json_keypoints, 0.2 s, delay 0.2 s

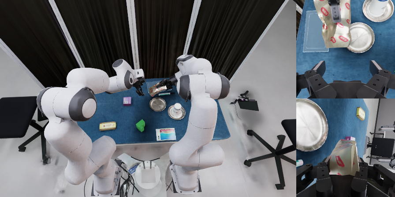R 558 -128 139, -15 85 -51, -11 49 86, 44. L 514 5 187, 9 -40 -91, -99 -11 -5, 85. Camera -180 -20 1102, 56 -1 -83, -4 -100 -1
{"right": {"points": [575.4, -229.7, 200.1, 561.1, -143.6, 111.7, 554.1, -111.8, 167.3]}, "left": {"points": [503.0, 53.2, 296.9, 461.7, -0.1, 184.6, 566.0, 10.9, 190.1]}}

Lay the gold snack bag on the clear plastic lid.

{"right": {"points": [628.9, -240.9, 178.8, 616.2, -151.1, 93.8, 612.1, -121.0, 150.6]}, "left": {"points": [504.2, 104.8, 264.3, 459.6, 55.3, 151.5, 564.3, 62.2, 155.9]}}
